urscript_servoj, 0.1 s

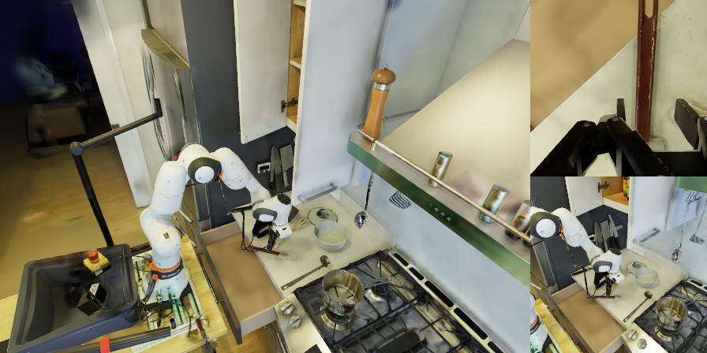R joints 9 22 -13 -130 21 143 20, 491 -27 49, -13 13 -98, 68 74 1, 51. Camera -19 -980 1290, 36 72 -59, 89 -45 0
servoj([0.1597, 0.3795, -0.2324, -2.2774, 0.3666, 2.4939, 0.3556])
rq_move(109)

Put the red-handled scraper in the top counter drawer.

servoj([0.1600, 0.3811, -0.2349, -2.2754, 0.3577, 2.4964, 0.3655])
rq_move(111)
